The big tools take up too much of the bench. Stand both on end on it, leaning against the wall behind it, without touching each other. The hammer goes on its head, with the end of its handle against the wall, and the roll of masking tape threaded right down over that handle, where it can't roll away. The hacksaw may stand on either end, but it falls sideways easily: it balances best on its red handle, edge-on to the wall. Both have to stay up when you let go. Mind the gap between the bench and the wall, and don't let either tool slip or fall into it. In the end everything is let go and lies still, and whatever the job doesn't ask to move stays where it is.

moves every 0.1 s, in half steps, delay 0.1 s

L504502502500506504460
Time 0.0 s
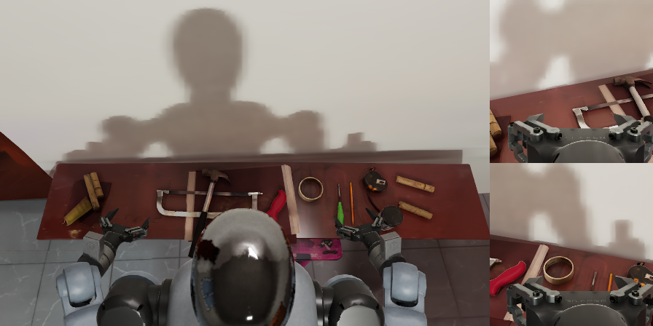C566 R587778338479558579597499526103e585733189 L420783336520559578597501474104e435744193

L510504505502510508460
L516508507503522514466e432466494
Re522478497 L518510507503530518485e410458497
Re528472496 L518514507503532522495
R498502498 L523516509503532520500
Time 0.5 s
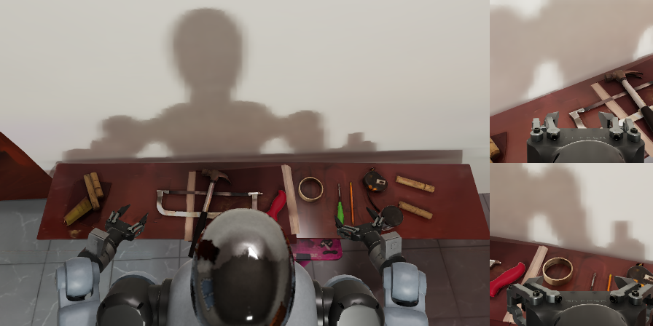C566 R587778339479558579597499526103e586732189 L423783338527559576590513458061e423739193

L525514511503534520500
L523514511503532522500
Re526472497 L525512513505532522500
Re530468498 L529512514505534520500
R498504496 L527514514503532520500
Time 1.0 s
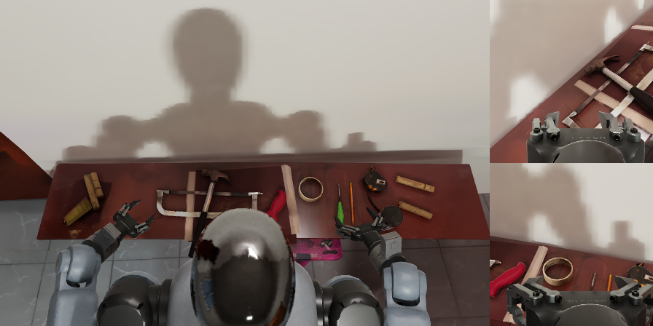C566 R587778339479558579597499526103e589729189 L430786341537562569569532435060e408736199

L527514514503532522500
L529512514505534522500
Re526474501 L527512514505534520500
Re530470500 L527514514505532520500
L527512516505532522500
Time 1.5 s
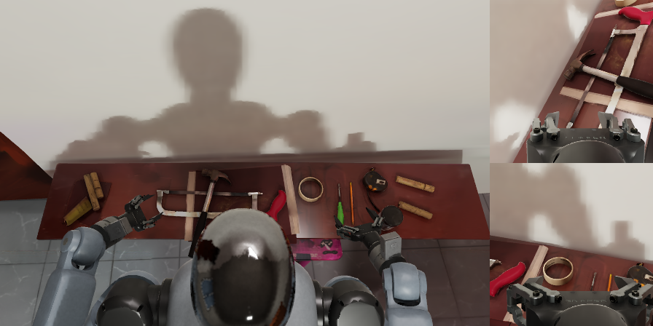C566 R587778338479558579597499526103e592725188 L437789345544567560539545420060e393733211

L529512516503532522500
L527512516503532522500
Re522476503 L529512516505534522500
Re526474503 L529512516505534520500
R494514506 L527514514505532520500
